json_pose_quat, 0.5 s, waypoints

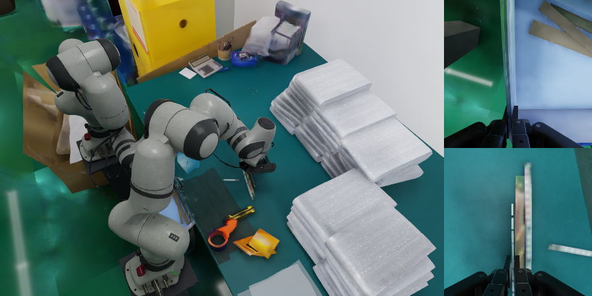R 502 -175 26, -10 4 -99, -94 32 11, 7. L 53 10 -54, -27 -10 -96, 32 -95 0, 6. Camera 28 -723 1190, 30 51 -81, 86 -51 0
{"right": {"position": [0.502, -0.175, 0.026], "rotation": [0.030, 0.582, -0.811, -0.044], "gripper": 0.007}, "left": {"position": [0.053, 0.010, -0.054], "rotation": [0.025, 0.976, 0.162, -0.144], "gripper": 0.006}}

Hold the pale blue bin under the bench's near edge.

{"right": {"position": [0.459, -0.161, 0.027], "rotation": [0.030, 0.577, -0.815, -0.044], "gripper": 0.000}, "left": {"rotation": [0.025, 0.976, 0.163, -0.144], "gripper": 0.000}}
